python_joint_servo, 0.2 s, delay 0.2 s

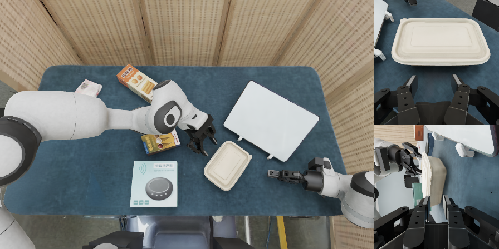R joints 66 -65 -123 -133 0 117 -83, 349 -355 59, 16 95 -26, -4 -26 -96, 22. L joints 31 57 -58 -117 6 138 57, 444 -109 50, -41 -57 -71, -82 57 2, 53. Camera 225 -23 839, 37 1 -93, 6 -100 1
right.servo_j([1.156, -1.137, -2.144, -2.330, 0.003, 2.042, -1.444])
right.gripper.move(0.022)
left.servo_j([0.537, 1.003, -1.013, -2.040, 0.102, 2.413, 0.993])
left.gripper.move(0.053)

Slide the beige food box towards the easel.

left.servo_j([0.439, 1.052, -0.974, -2.012, 0.109, 2.469, 1.011])
